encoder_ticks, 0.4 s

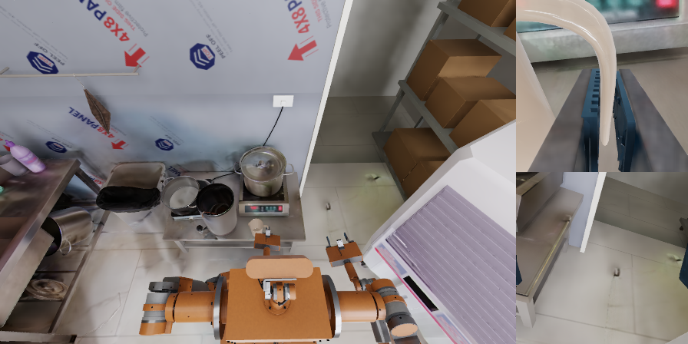R joints 68 -70 -84 -118 13 30 -9, 380 -385 290, 92 1 -39, 13 -95 28, 88. L joints -98 -106 159 -42 77 56 -108, 519 -10 98, 91 -7 -42, -10 -99 -6, 7. Camera -100 41 1488, 62 1 -78, 0 -100 -1
2825,1253,1090,704,2196,2385,1948,88,935,843,3859,1570,2925,2690,820,7

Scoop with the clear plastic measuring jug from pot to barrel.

2826,1248,1087,705,2193,2386,1947,88,956,817,3774,1594,3014,2652,820,0
